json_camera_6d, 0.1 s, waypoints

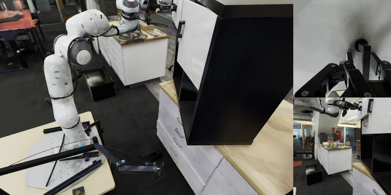R 169 -560 963, 99 1 14, -10 -68 73, 34. Camera 843, 2 -77 -64
{"arm": {"position": [0.169, -0.560, 0.963], "rotation": [-0.103, 0.733, 0.672, -0.100, -0.680, 0.726], "gripper": 0.034}}

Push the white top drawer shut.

{"arm": {"position": [0.204, -0.567, 0.964], "rotation": [-0.094, 0.732, 0.675, -0.120, -0.681, 0.722], "gripper": 0.034}}
